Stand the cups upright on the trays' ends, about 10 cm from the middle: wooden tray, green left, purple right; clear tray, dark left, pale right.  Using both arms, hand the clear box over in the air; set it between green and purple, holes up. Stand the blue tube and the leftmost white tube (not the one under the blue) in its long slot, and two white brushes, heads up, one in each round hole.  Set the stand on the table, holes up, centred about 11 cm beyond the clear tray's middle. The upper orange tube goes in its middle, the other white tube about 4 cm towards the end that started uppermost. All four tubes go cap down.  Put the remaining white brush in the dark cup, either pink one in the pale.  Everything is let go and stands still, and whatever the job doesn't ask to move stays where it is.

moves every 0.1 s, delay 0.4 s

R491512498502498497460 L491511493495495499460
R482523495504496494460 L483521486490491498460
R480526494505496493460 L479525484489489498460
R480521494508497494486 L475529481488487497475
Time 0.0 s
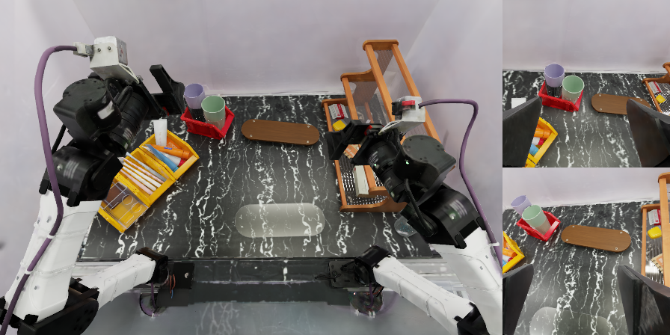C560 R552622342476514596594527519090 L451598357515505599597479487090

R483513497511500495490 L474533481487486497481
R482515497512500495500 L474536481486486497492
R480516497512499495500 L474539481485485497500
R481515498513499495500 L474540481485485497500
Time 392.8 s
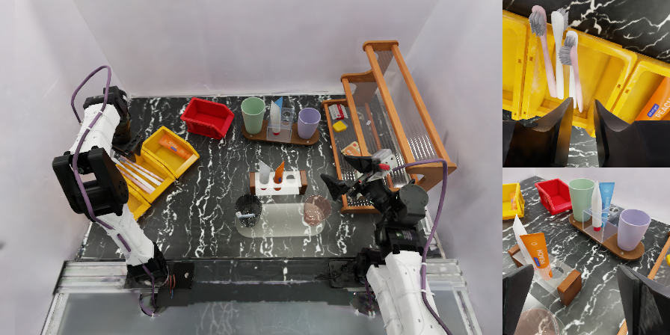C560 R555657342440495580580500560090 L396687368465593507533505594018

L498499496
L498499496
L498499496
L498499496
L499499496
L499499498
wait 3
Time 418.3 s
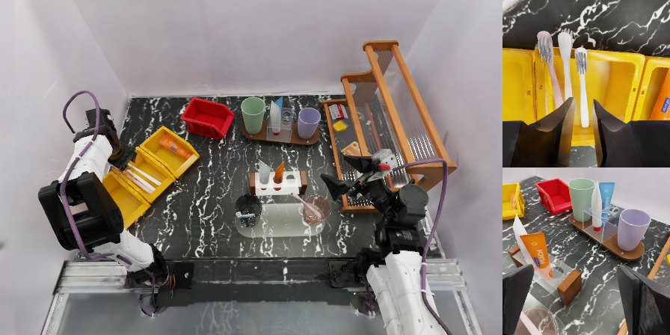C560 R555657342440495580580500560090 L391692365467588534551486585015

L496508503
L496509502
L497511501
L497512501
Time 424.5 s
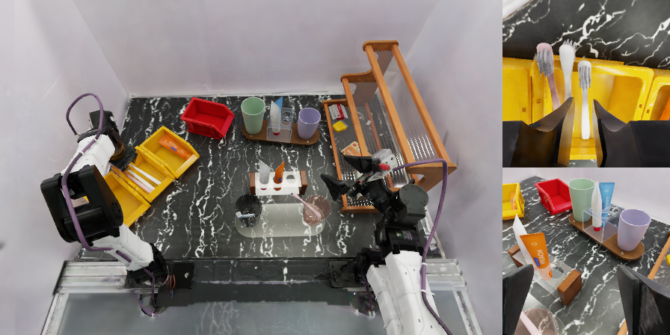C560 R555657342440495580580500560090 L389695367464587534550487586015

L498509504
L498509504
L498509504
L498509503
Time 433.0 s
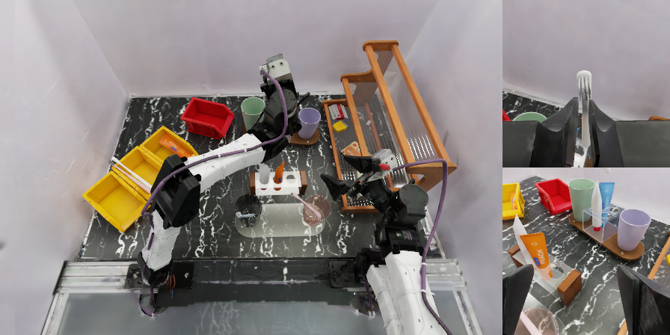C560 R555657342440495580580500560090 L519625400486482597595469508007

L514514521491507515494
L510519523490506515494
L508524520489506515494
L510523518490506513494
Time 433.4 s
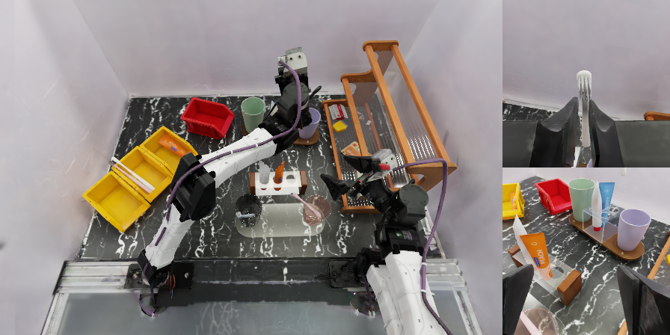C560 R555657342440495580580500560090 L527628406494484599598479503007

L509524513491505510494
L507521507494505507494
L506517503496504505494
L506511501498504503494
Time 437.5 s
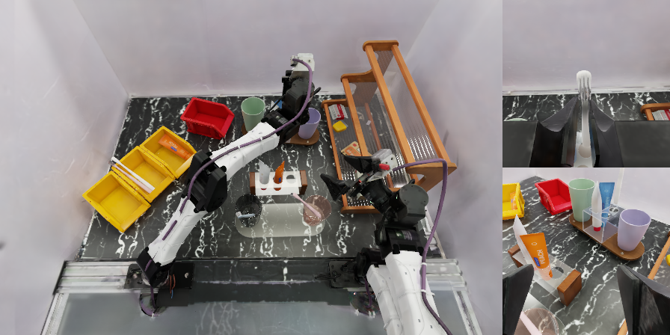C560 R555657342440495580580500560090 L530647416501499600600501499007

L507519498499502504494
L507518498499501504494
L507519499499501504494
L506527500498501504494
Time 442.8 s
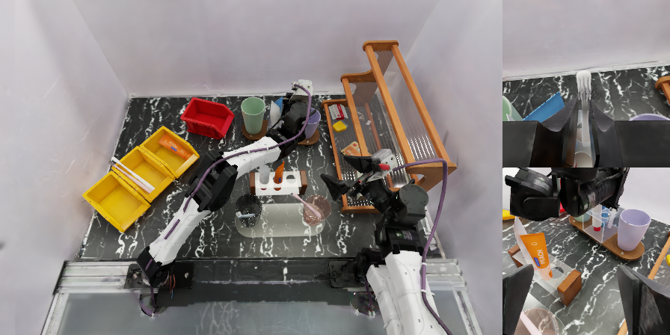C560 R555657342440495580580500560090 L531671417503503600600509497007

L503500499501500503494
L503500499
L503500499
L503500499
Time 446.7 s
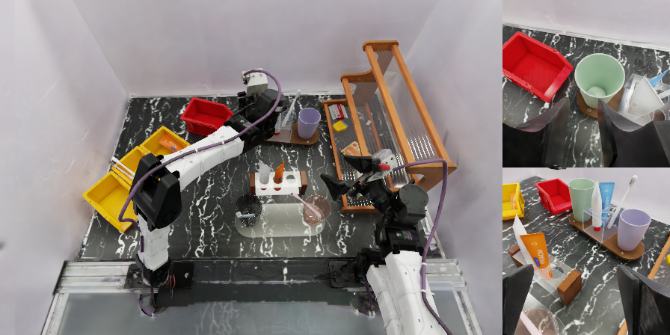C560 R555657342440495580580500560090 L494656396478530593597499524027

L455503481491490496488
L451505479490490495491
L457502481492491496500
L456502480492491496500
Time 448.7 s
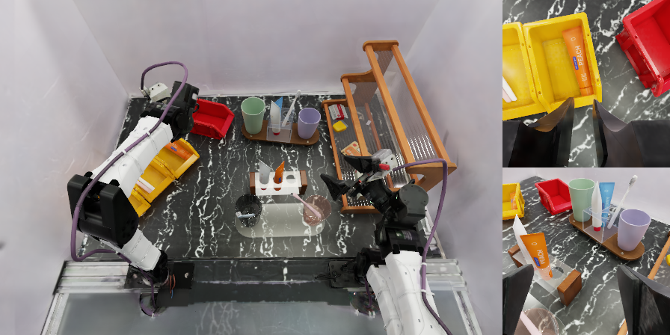C560 R555657342440495580580500560090 L433667379452566558574495567016

L465506477490494496500
L460508476489494496500
L465506477490495497500
L467509477489496497500
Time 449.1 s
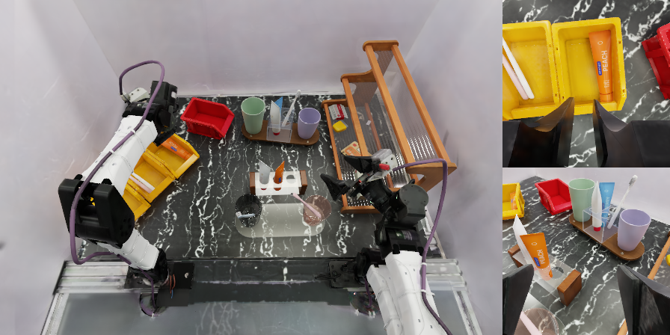C560 R555657342440495580580500560090 L421670376450572548566496575016

L468512477488496496500
L463516476487495496500
L468515479488496497500
L472522481488497497500
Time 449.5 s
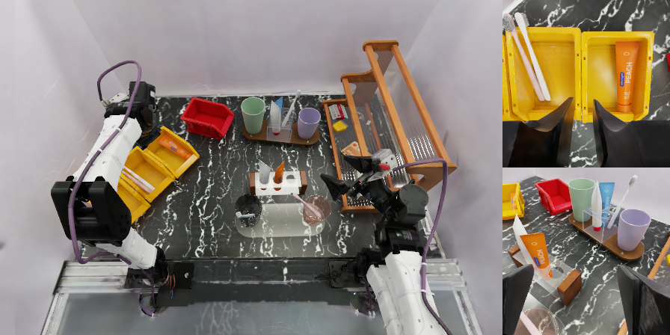C560 R555657342440495580580500560090 L409672372450577539559497581016

L476528482488498496500
L477530483489498496500
L478531486491498497500
L483526492494500499500
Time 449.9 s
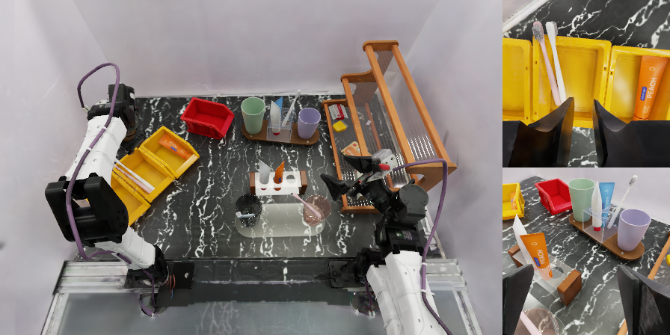C560 R555657342440495580580500560090 L398676368451582529552500586016

L489522496496501500500
L492514498497502500500
L492512499497502500500
L492510500498502500500
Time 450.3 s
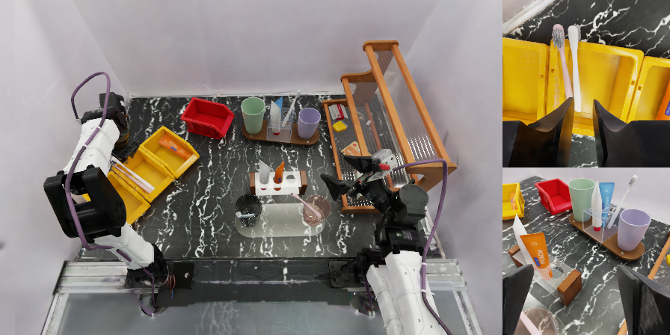C560 R555657342440495580580500560090 L392685364453586521548505588016

L492511499497502501500
L493511497497502501500
L493510497497502501500
L493510497497502501500
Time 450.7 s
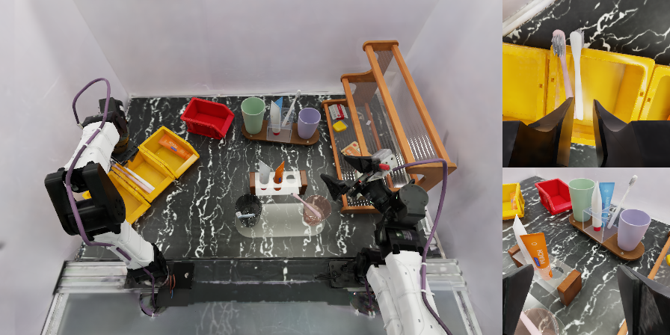C560 R555657342440495580580500560090 L390688365454586521548505588016

L492510498497502500500
L494508498497502500500
L496506497497502500500
L497503496497502501500
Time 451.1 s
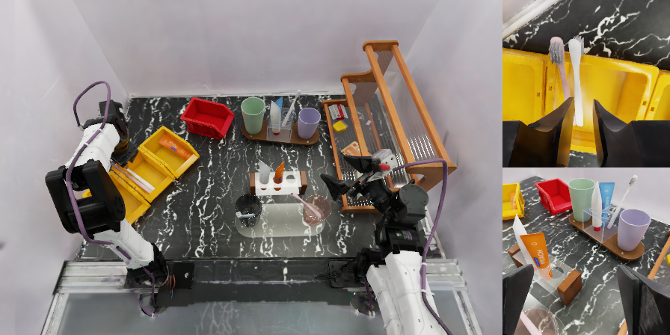C560 R555657342440495580580500560090 L389692365453586521548505588016

L498502495497502501500
L498502495497501501500
L498502494497501500500
L498502494497501500500
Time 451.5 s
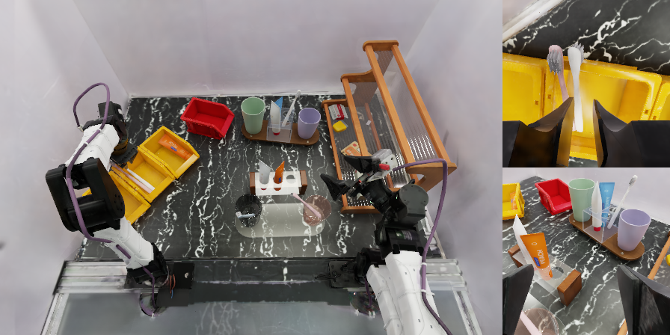C560 R555657342440495580580500560090 L388693366454586521548505588016

L498502494497501500500
L498502494497501501500
L498502494497501501500
L498502494497501501500
L498501495497501501500
L498500495497501501500
L498500495497501501500
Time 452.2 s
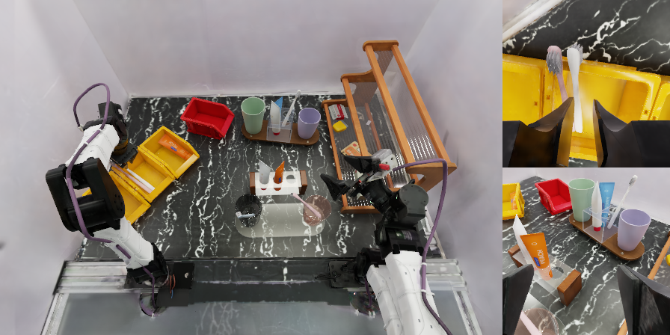C560 R555657342440495580580500560090 L388693366454586521548505587016

L498500495497501501500
L498500495497501501500
L498500495497501501500
L498500495497501501500
L498500495
L498500496
L498500496
L498500496
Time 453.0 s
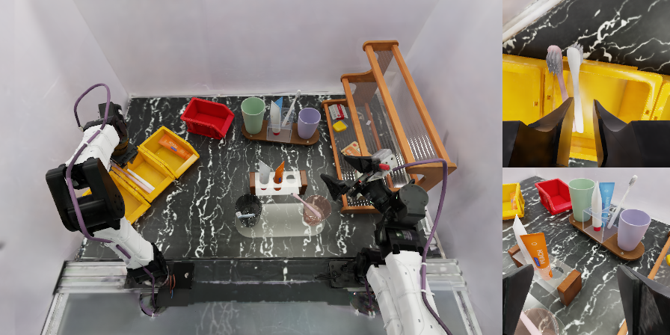C560 R555657342440495580580500560090 L388693366454586521549505587016

L498500496
L498500496
L498500496
L499500496
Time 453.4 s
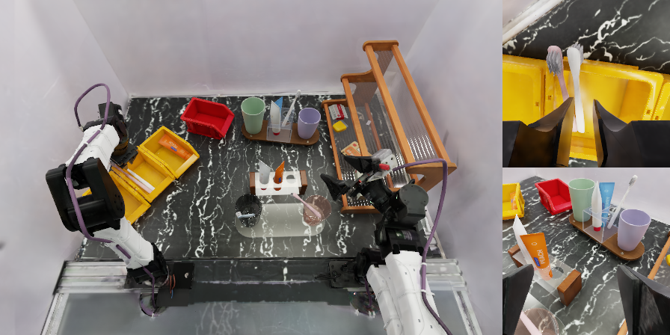C560 R555657342440495580580500560090 L388693365454586521550506587016

L499500497
L499500498
L499500498
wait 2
L497502499
L496503499
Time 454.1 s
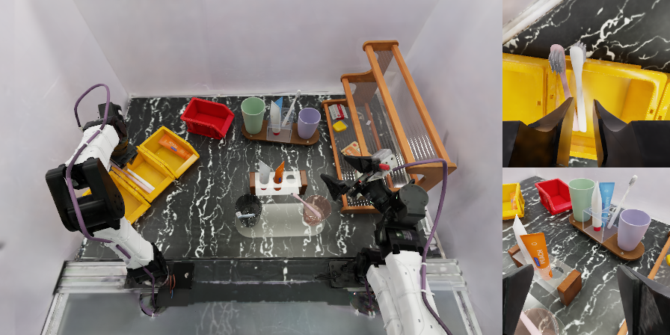C560 R555657342440495580580500560090 L388693365454586520550507587016

L495505499
L495507500
L496508501
L496508503
L495508505
L495507506
L495507506
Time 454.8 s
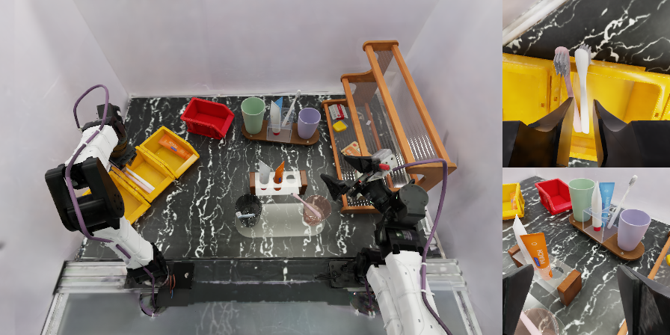C560 R555657342440495580580500560090 L386695364454587518549508587016

L495507506
L496505505
L497504505
L498502505
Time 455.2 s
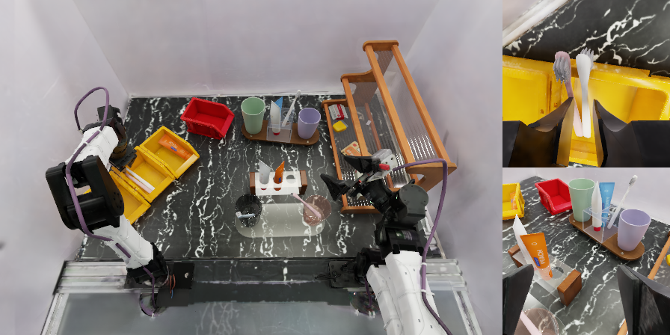C560 R555657342440495580580500560090 L385697364454587518549509587016

L499502504
L499502504
L499501504
L499501504
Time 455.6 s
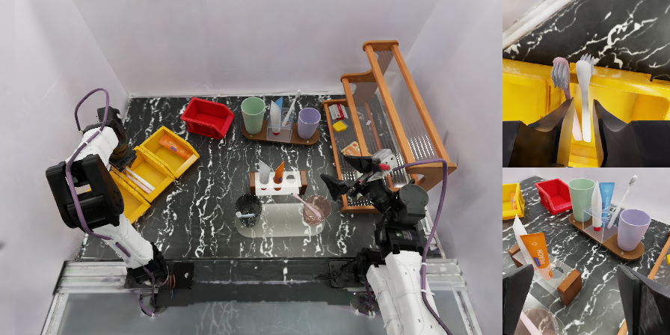C560 R555657342440495580580500560090 L385698364454587518549508587016

L499501504
L499501504
L499501504
L499501503
L500501502
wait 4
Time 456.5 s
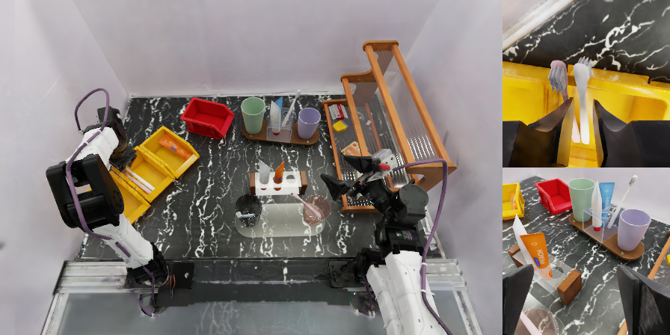C560 R555657342440495580580500560090 L384698365453586519549508587016

L500500500500500499484
L500500500500500499484
L500500500500500499492
L501500501500500499494
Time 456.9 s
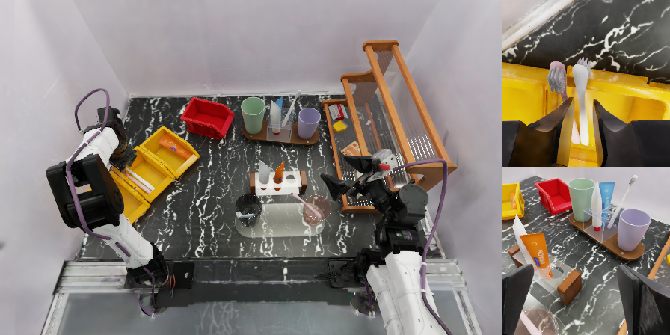C560 R555657342440495580580500560090 L384698365453586519549507587016

L501500501500500499494
L501500501500500499494
hold
hold
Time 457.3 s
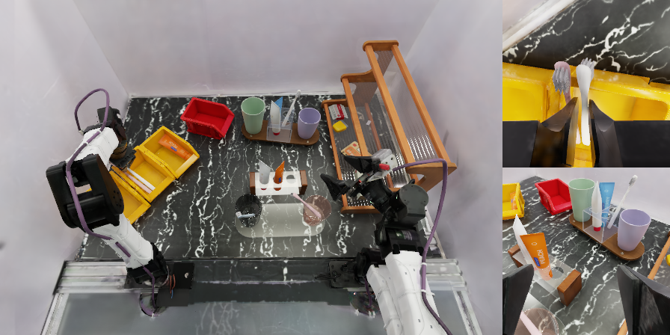C560 R555657342440495580580500560090 L384698365453586519549508587007

L501493501
L501486502
L501479503
L501473503
L503468502
L505465500
L509460498
L512455498
L517453497500500500494
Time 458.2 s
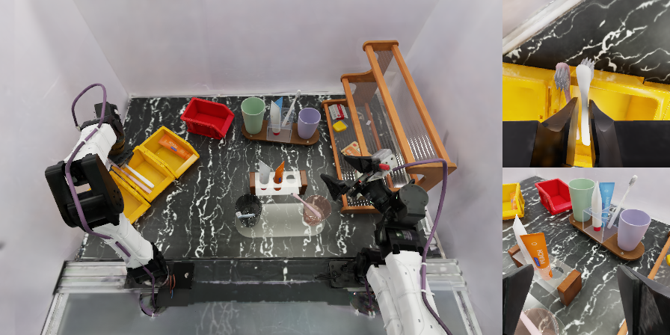C560 R555657342440495580580500560090 L384692367453586519549507587007

L521453496501501500494
L533460497503503501494
L540465498505505503494
L546467499507506504494
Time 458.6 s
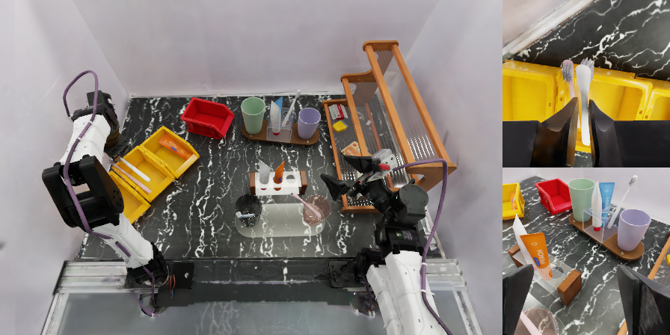C560 R555657342440495580580500560090 L384682368453586520549507587007

L547467502510506505494
L545469502511505506494
L543474502511505506494
L530481499509503505494
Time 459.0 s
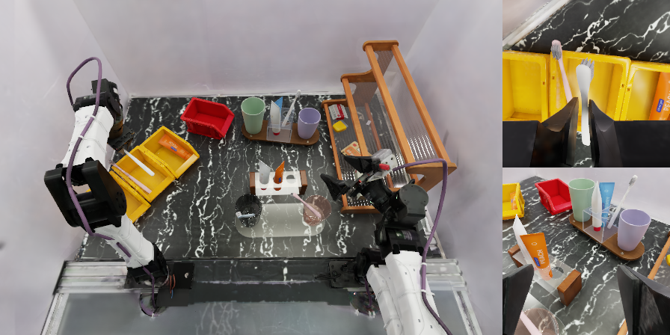C560 R555657342440495580580500560090 L397673370455585526557505582007

L530481501510503505494
L531479504512503506494
L538476507514504506494
L532477506513503505494
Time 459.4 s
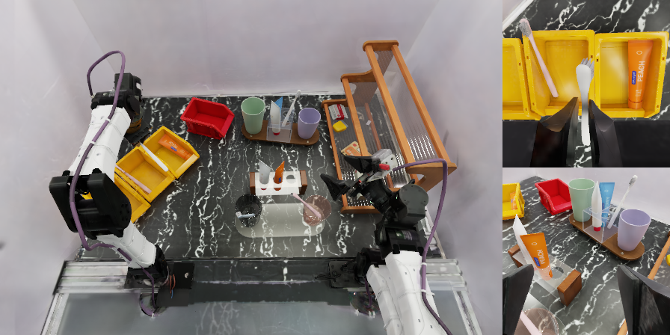C560 R555657342440495580580500560090 L410669372455582536564502577007

L530477506513503505494
L530476507513503505494
L537475508514504505494
L531476506513503504494
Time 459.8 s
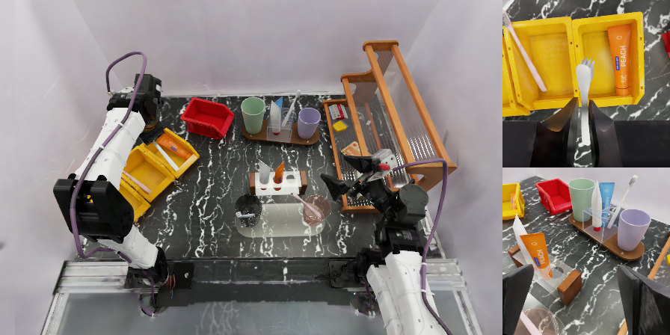C560 R555657342440495580580500560090 L422666374455577545570500571007

L531474508514503504494
L530472509515503504494
L537469511517504504494
L532471511516504503494
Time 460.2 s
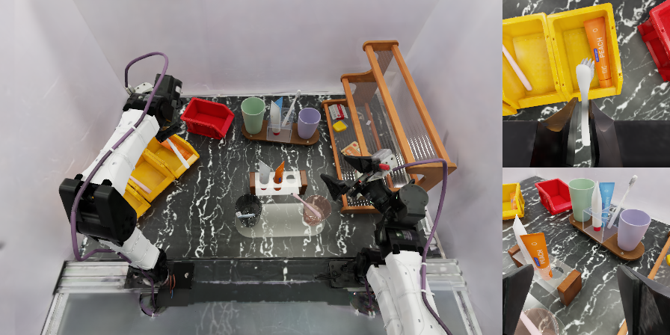C560 R555657342440495580580500560090 L433664375456573552576499565007

L533470512516503502494
L533471513516503503494
L539469514516504503494
L534474512514504503494
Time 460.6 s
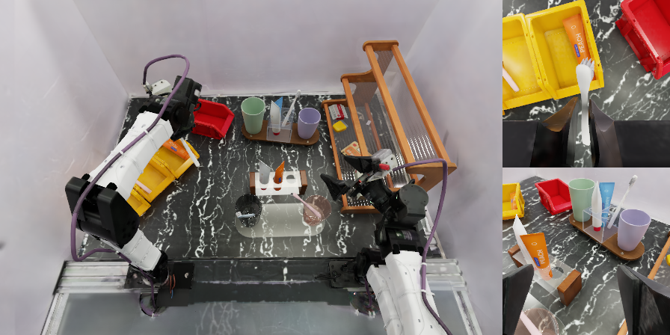C560 R555657342440495580580500560090 L442661377457567560580498559007

L533475512514504502494
L533474511514504503494
L541471512515505504494
L535473510513505503494
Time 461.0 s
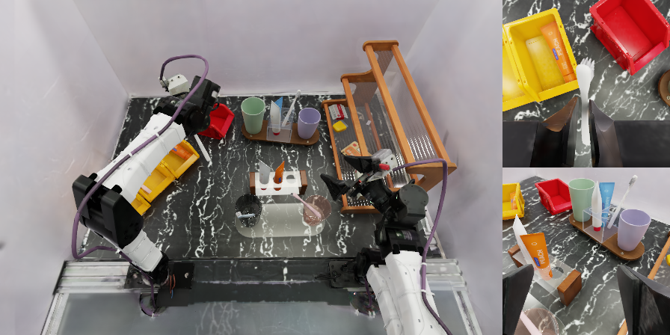C560 R555657342440495580580500560090 L453657379460560569585496553007

L534474510513505503494
L533473510513505504494
L540470512515506504494
L535473509513505503494
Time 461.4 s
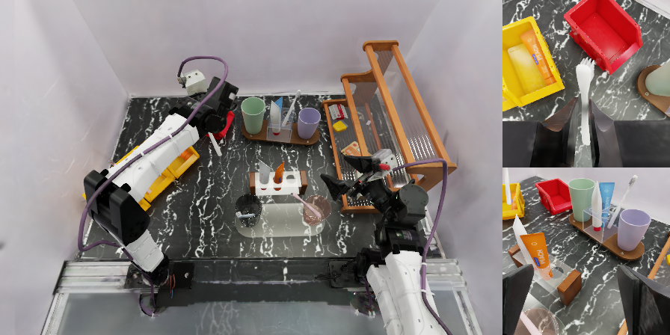C560 R555657342440495580580500560090 L466654382464553577589494546007

L535473508513506503494
L534471509513505503494
L541468511515507503494
L536471508513506502494
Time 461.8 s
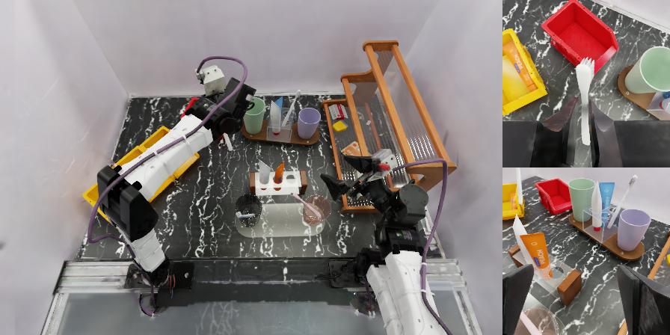C560 R555657342440495580580500560090 L476651384468546583592494539007

L537472507512506503494
L537470508513506503494
L543467509514507503494
L535472505512506502494
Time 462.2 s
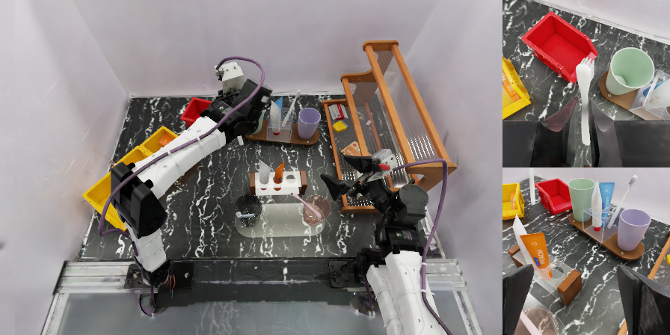C560 R555657342440495580580500560090 L486648387473539588595495531007

L536471506512506501494
L537469507513506501494
L544466509514507501494
L537471505512506501494
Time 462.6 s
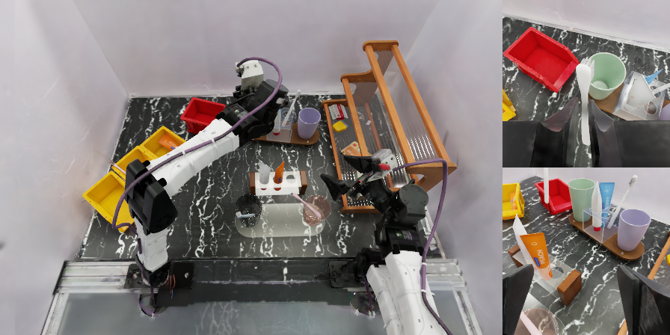C560 R555657342440495580580500560090 L497645390479531593597498523007

L538472505512507501494
L538471506512507501494
L544467509514508501494
L537471505512507500494
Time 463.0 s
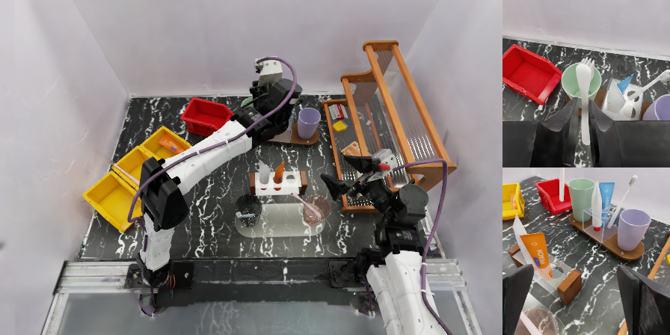C560 R555657342440495580580500560090 L509642393485523596599500516007

L537475507511508500494
L538476511511509501494
L540474515512509499494
L530486518509508499494
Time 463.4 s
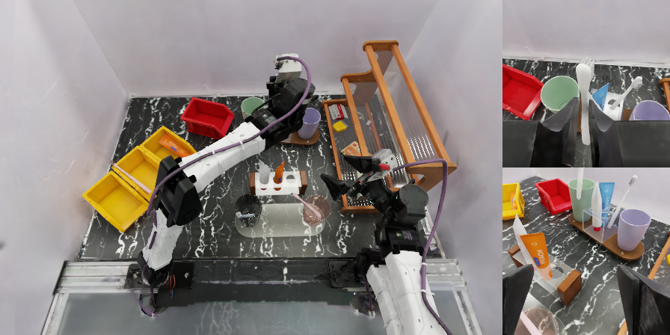C560 R555657342440495580580500560090 L519640397490514598600503509007

L517496517506506499494
L508498516505505498494
L504491511505504497494
L501490508505503495494
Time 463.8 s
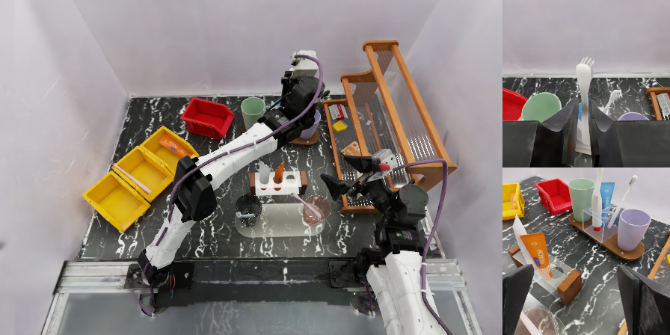C560 R555657342440495580580500560090 L528639402495507600600505505007

L502493504504503495494
L504499501503503496494
L505499499503503497494
L504493499504502496494
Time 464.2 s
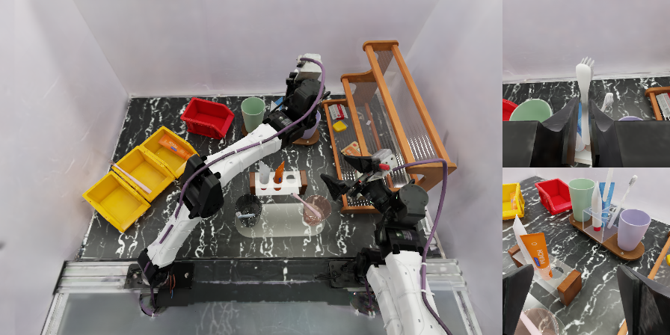C560 R555657342440495580580500560090 L529642407497506600600507502007

L503491498504502495494
L502491498504502495494
L502493498504502496494
L501488497504502495494
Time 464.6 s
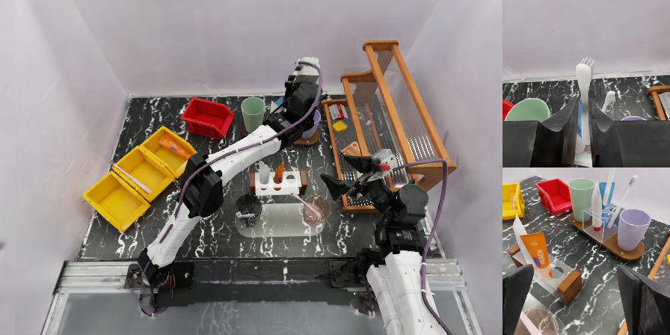C560 R555657342440495580580500560090 L530647407498507600600508502007

L501481497504502495494
L501477497505502494494
L501475497505502494494
L501476497504502495494
